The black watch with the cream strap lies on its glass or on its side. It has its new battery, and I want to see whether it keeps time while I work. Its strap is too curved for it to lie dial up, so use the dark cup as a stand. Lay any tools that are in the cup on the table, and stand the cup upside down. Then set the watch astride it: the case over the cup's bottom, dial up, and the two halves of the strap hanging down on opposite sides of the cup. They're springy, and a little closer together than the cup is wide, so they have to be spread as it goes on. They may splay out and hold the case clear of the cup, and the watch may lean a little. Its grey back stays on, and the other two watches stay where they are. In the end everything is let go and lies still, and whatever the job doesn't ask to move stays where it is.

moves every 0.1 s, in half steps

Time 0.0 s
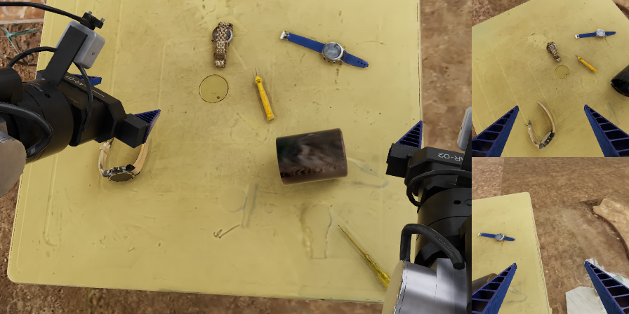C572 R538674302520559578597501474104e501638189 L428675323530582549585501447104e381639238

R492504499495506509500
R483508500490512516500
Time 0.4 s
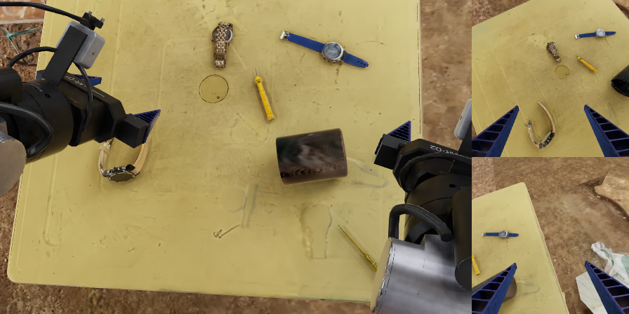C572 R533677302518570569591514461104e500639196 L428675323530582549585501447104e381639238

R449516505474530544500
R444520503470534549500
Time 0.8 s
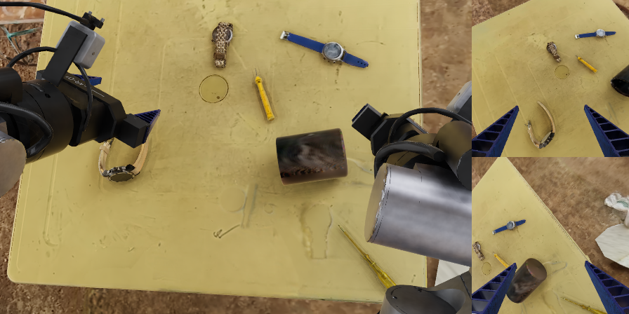C572 R521681302504587549570532436104e501638211 L428675323530582549585501447104e381639238

R476512502483516524500e526490535 Le500500500
R469512504484518528500
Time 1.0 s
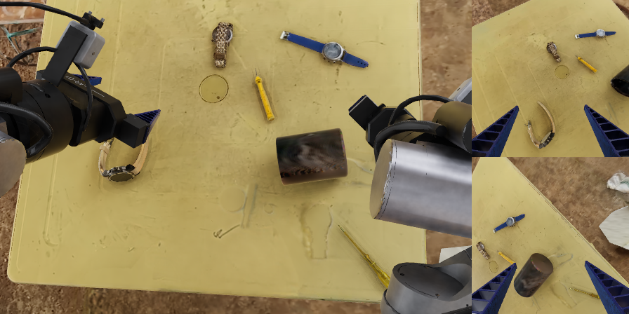C572 R518683302499590543562534430104e503636216 L428675323530582549585501447104e381639238

R454522498472530543500
R464512504481520529500e522486533 Le500500500
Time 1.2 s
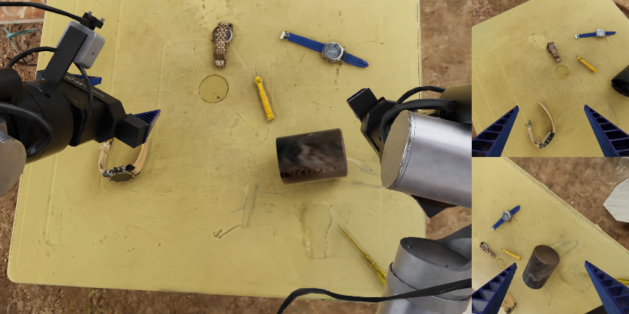C572 R513685302489593535550536421104e504635221 L428675323530582549585501447104e381639238

R468512501484520528500e527486525
R455520496472530541500
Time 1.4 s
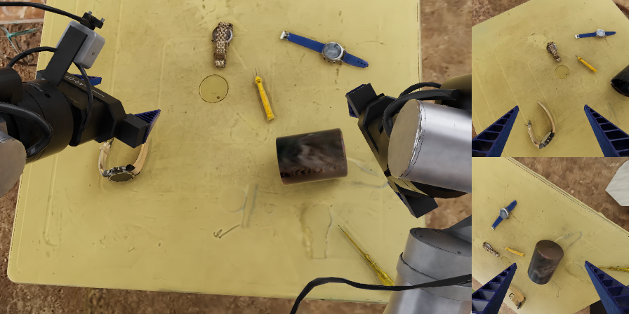C572 R509686301481594530538535414104e506633224 L428675323530582549585501447104e381639238

R447520500470532547500
R450518503473530546500
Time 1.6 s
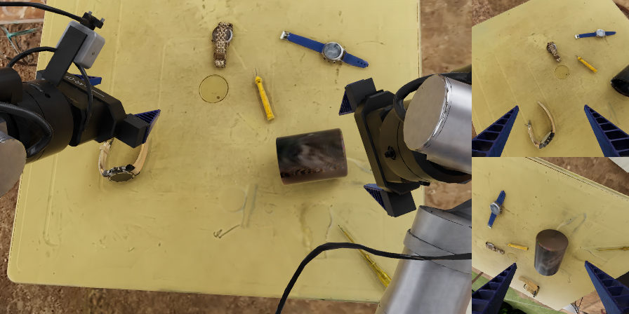C572 R504688301468592523522531408104e507631228 L428675323530582549585501447104e381639238

R464516500480524533500e530486517
R474510501486516522500e535490504
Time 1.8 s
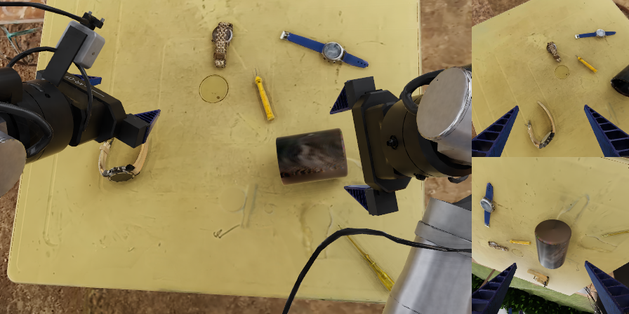C572 R500689302459589520511527404104e509630230 L428675323530582549585501447104e381639238

R492508497492506510500
hold
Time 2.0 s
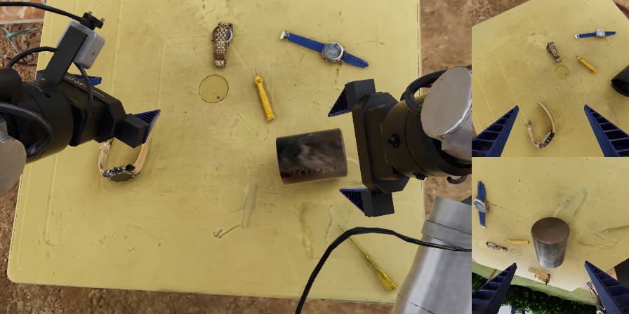C572 R499690301457588518509525404104e510630230 L428675323530582549585501447104e381639238

hold
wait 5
R493514502
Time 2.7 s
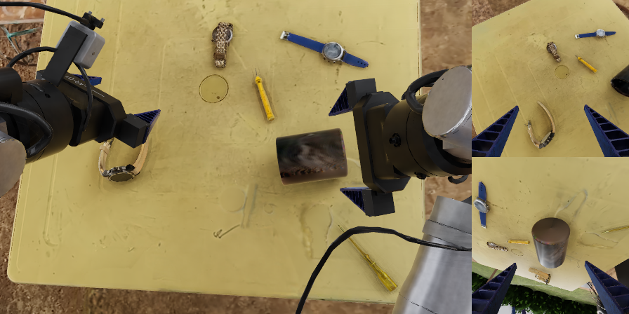C572 R499690302457588519509525404104e510629230 L428675323530582549585501447104e381639238

R488526504
R472550507
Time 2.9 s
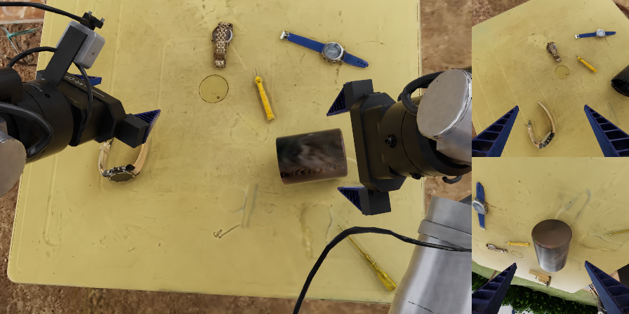C572 R498694303457588520508525404104e510629230 L428675323530582549585501447104e381639238

R462568510e506498502
R461570507e511494506
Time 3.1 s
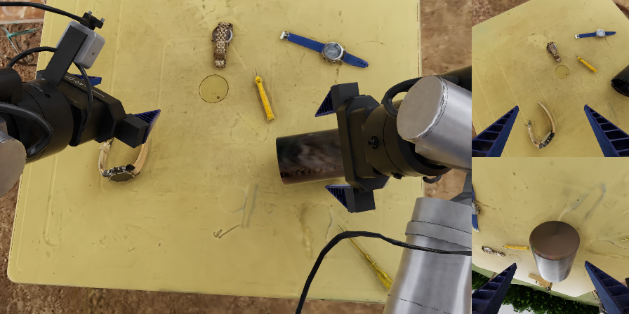C572 R494701305456588520508526404104e510629231 L428675323530582549585501447104e381639238

R471566502
R478544503
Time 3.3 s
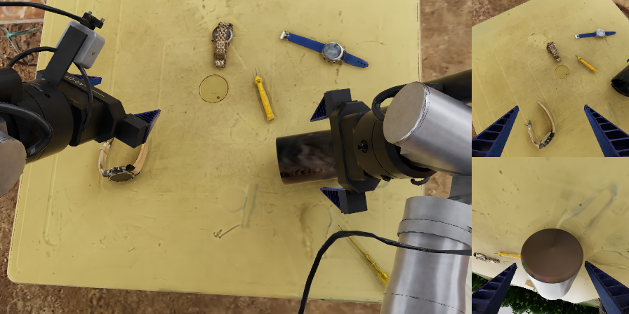C572 R491707305457588519508525404104e510628232 L428675323530582549585501447104e381639238

R482526502
R493512502499500497460e516494502
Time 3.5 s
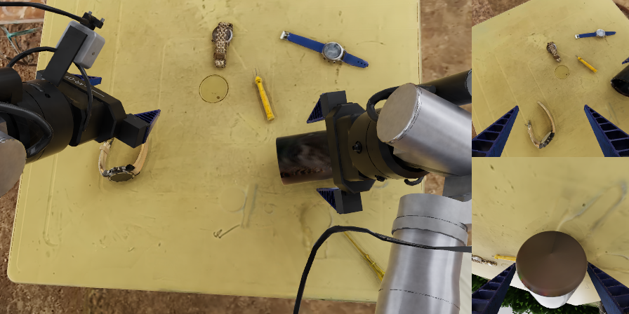C572 R490709305457588519508525403097e510628233 L428675323530582549585501447104e381639238

R496504501498500499460e523496495
R503504497501496498468
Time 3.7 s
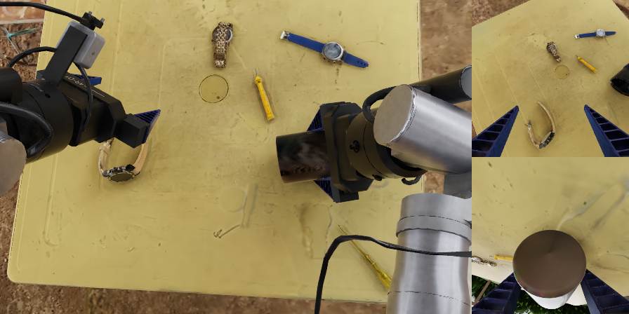C572 R490709305457588519508525403073e512627233 L428675323530582549585501447104e381639238

R501502498500498500486
R499502497500500500486
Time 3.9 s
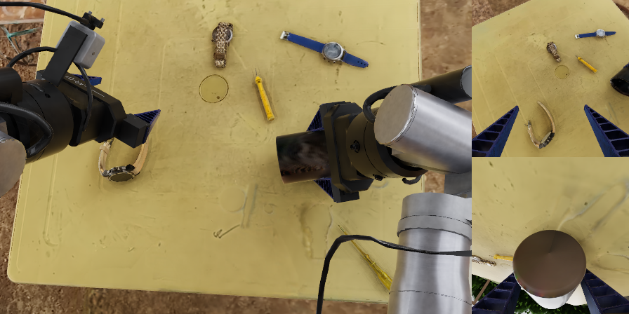C572 R490709305457588519509525404073e512627233 L428675323530582549585501447104e381639238

R499502497500500500486
hold
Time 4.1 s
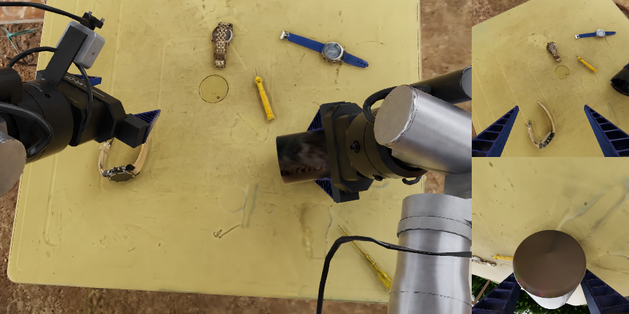C572 R490709305457588519509525404073e512627233 L428675323530582549585501447104e381639238

hold
hold
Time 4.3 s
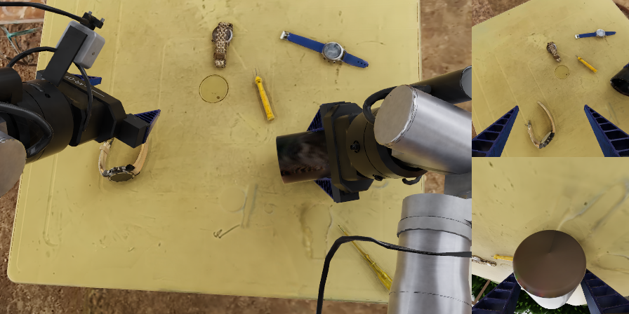C572 R490709305457588519509525404073e512627233 L428675323530582549585501447104e381639238

R501486498 L498508495495498502481
R501472498 L493516489488496504481
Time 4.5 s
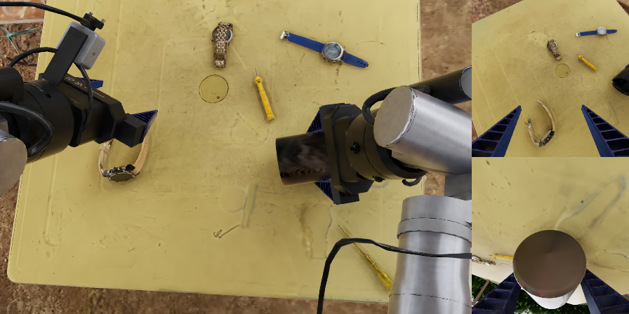C572 R490708305457588518509524403073e513628232 L428676323528584547585500448091e381639239

R500452506507494492490 L487534478476490508467e485498541
R499442508516488486490 L479550471464484511476e482496555
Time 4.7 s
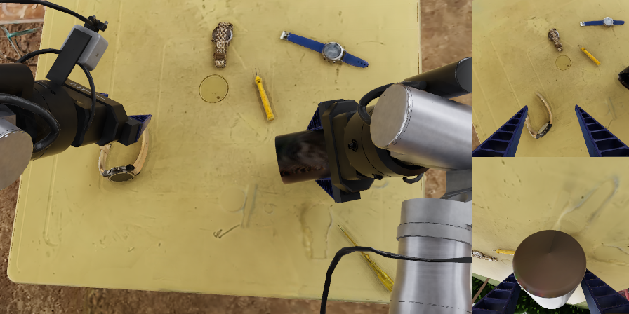C572 R490703305460589519513526404073e513629230 L426680320524589539588497453070e380639243

R495456509527476478490e531512456 L478556467461486514468
R497476508535470468490e537510450 L478556467461484514479
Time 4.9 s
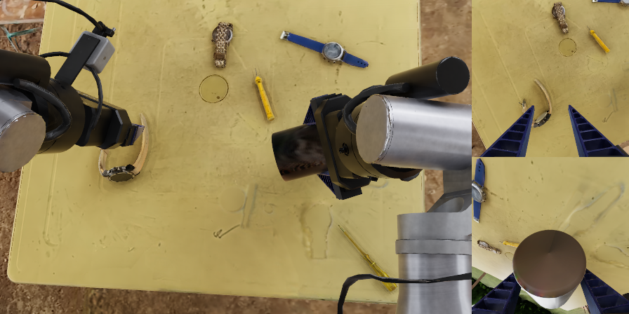C572 R491699306467591526524535409073e516630225 L423686316517595527591496458050e380639248

R492486504540462461490 L478556467462482512478e498494552
R489486507544460461490 L479554465460484511487e490490556
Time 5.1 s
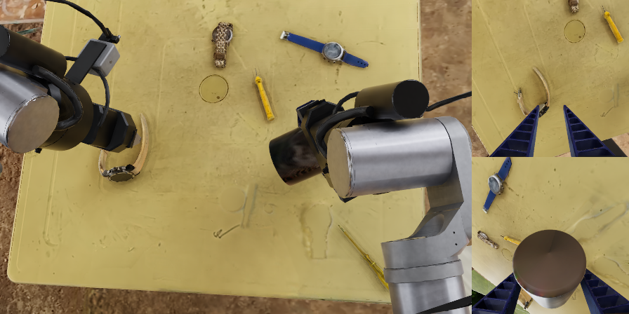C572 R490699306476590535542543420073e518632219 L421692312512598514594493466036e381638253

R490486509544460461490 L479540475471490511493
R488488504542460460490 L490524486483494507500
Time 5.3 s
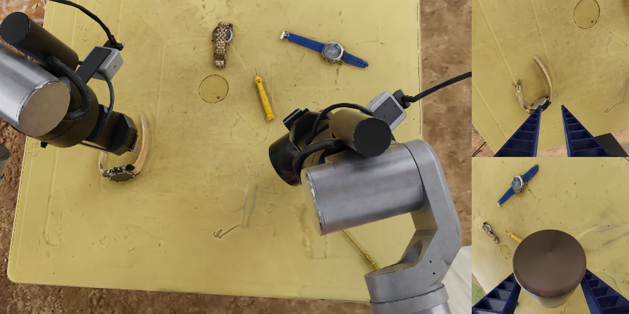C572 R490698307484587547560546434073e518633213 L419696310508600505595494469033e380637257

R487486506541462462490 L496512494492496504500e479490522
R488488504541464464490e518500451 Le467488522
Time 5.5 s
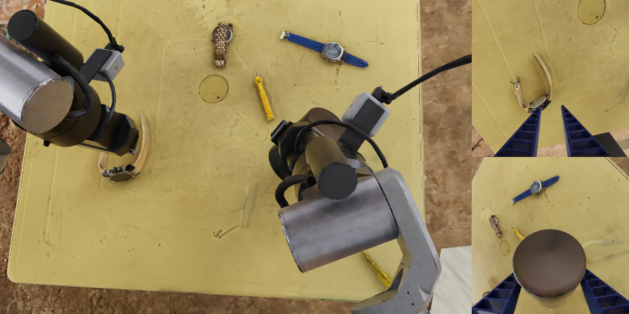C572 R490697308489581558574545451073e519634208 L419696309507600503595494471033e379637259

R490486505541462464490e518498451
R486488503541458462490
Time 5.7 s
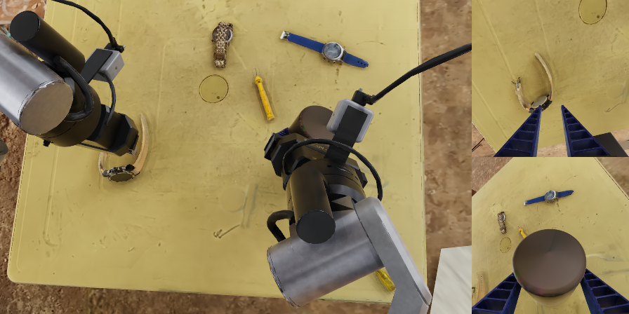C572 R489696309492572568587539469073e521634203 L419697309507600503595494471033e377636260

R488488504542460460490 Le476488515
R489490502542462460490 Le470486519
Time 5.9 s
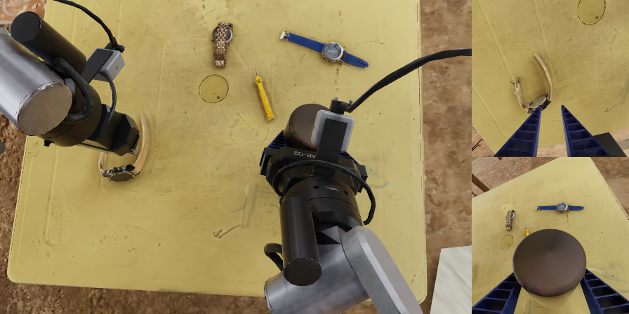C572 R488694310491562578595528488073e522634198 L419696310507600503595494471033e375635261

R489492502541462462490
R491496501540462461490
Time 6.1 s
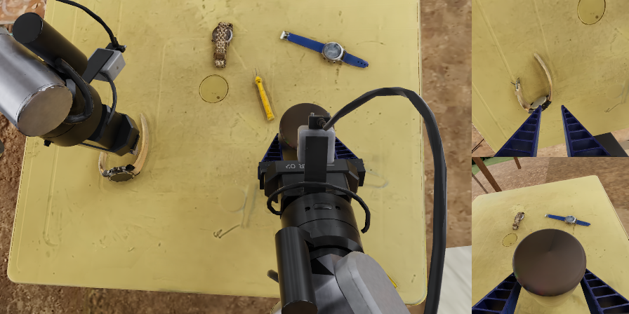C572 R487693310488550586599514506073e521634194 L419697310507600503595494470033e374635262

R496516501530472470490
R498532499519482481490 Le467482522
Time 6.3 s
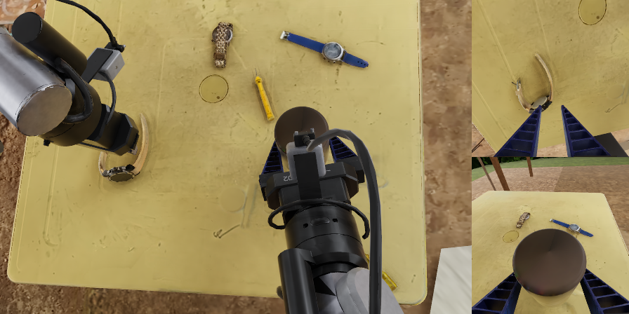C572 R486695310484543589599503517073e518635191 L419696310507600503595494471033e373634263

R502538501510492491490 Le463478527
R504538501
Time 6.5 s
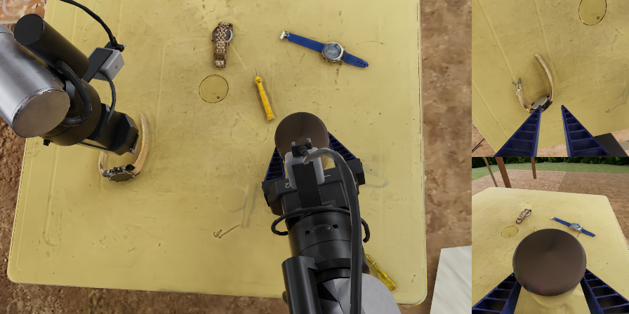C572 R486699310483541590598500519073e515636191 L419696310507600503595494470033e371632265

R503526503
R504514501
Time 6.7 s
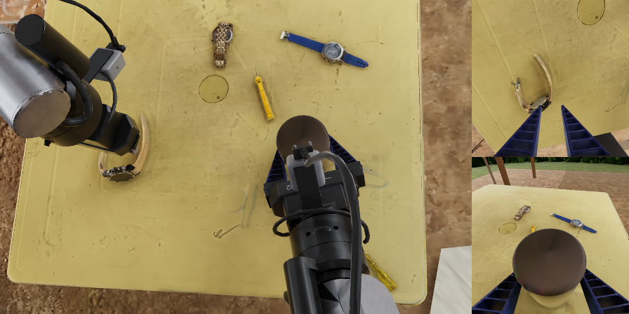C572 R487702310483541590598500519073e513636191 L419696310507600503595494470033e370632265

R501502503 Le474482518
R501496504 Le477484517
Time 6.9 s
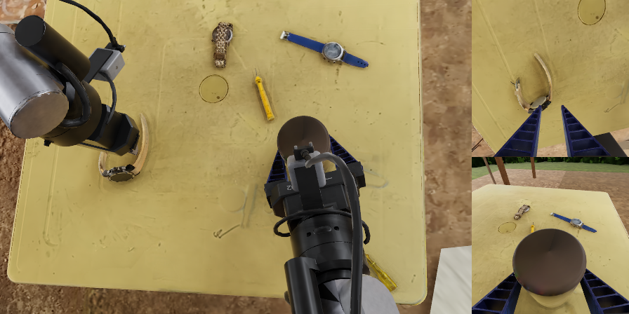C572 R487702310483541590598500519073e512637191 L419696310507600503595494471033e369631266

R501496504
R501496503
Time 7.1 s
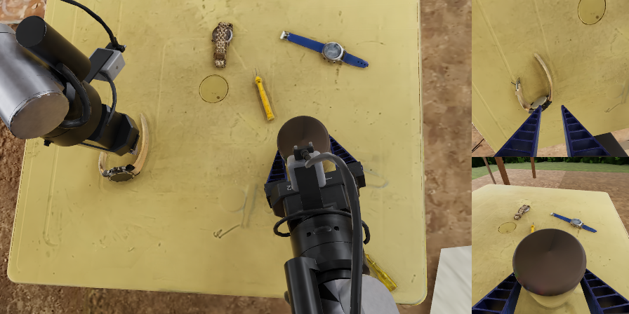C572 R487702310483541590598500519073e512637191 L419696310507600503595494470033e369631267

R501496503
R501496504
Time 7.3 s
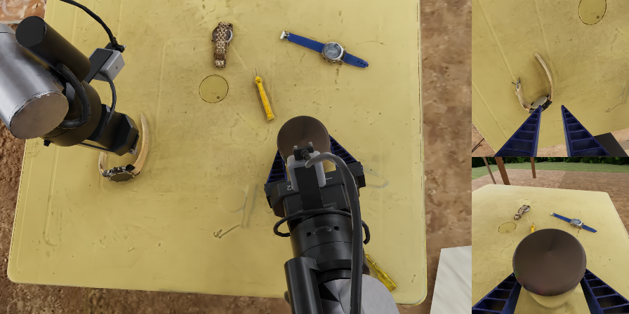C572 R487702310483541590598500519073e512637191 L419697310507600503595494470033e368631267

R501496504
R499498502
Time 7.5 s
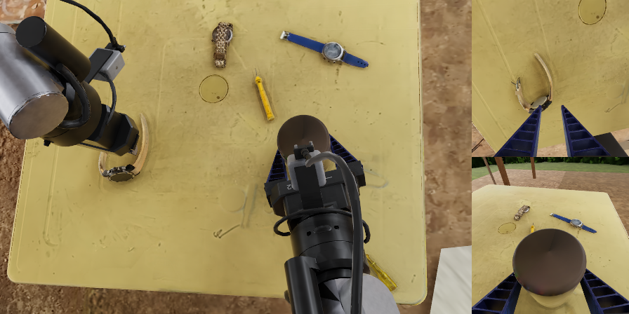C572 R487702310483541590598500519073e512637192 L419697310507600503595494470033e368630267

hold
hold
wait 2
